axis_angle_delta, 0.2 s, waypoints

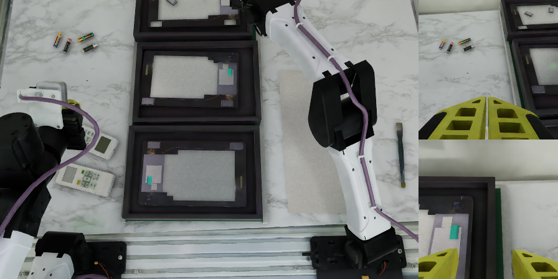R 620 -94 105, 75 -1 -66, -2 -100 0, 43. L 285 278 204, 87 -8 -48, -10 -100 -1, 0. Camera -1 -2 856, 30 2 -95, -2 -100 -3

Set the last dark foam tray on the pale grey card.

right position: 0.0 0.0 -0.4; rotation: -0.68 0.70 -0.22 0.3; gripper: 4.4
left position: 0.0 0.0 0.0
